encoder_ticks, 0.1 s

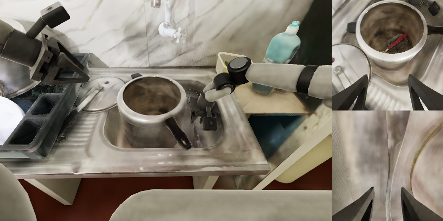R joints -60 33 -68 -81 -45 -48 -50, 483 -59 -74, 1 18 -98, -4 98 18, 34. L joints -82 103 -72 -121 59 19 -53, 402 267 198, 37 -60 -71, -85 -52 0, 52. Torso joints 519. Base. Camera 63 61 419, 69 0 -72, 0 -100 0
1370,2422,1274,1123,1535,1502,1477,34,1118,3224,1230,672,2717,2259,1440,52,519,0,0,2048

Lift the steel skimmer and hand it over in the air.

1396,2402,1276,1143,1502,1509,1491,31,1118,3224,1230,672,2717,2259,1440,54,519,0,0,2048
